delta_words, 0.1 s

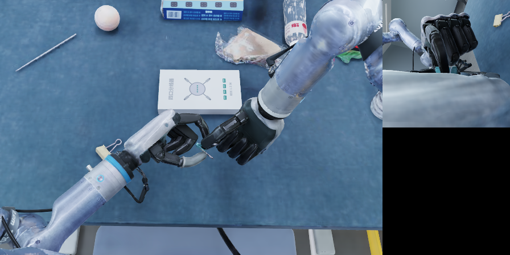R 22 568 268, -97 9 -23, 1 95 30, 29, tips -14 102 103, -34 128 127, -33 76 79, -49 76 68, -62 75 55. L 24 569 265, 95 10 -29, 30 -28 91, 15, tips 4 99 106, 23 117 137, 30 74 94, 41 75 75, 56 74 64. Camera 715, 0 88 47, 100 0 0

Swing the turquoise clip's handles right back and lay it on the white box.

R left 2 up 1 near 2 tipaway 0 close 14t500500500i500500500 L right 2 up 1 near 1 tipaway 0 close 6
